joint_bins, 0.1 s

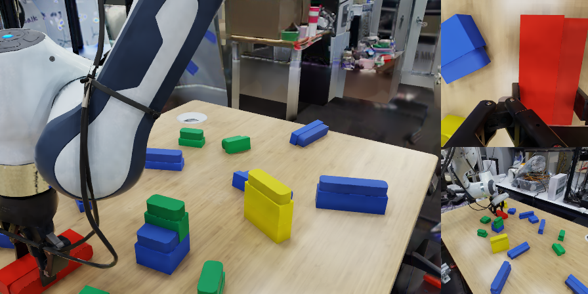R joints 18 31 16 -115 -29 155 -43, 542 355 27, 20 3 -98, -97 -15 -21, 57. Camera 44 475 432, 63 -64 -44, -72 -70 0

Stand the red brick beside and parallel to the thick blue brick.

126 123 131 127 132 124 125 50
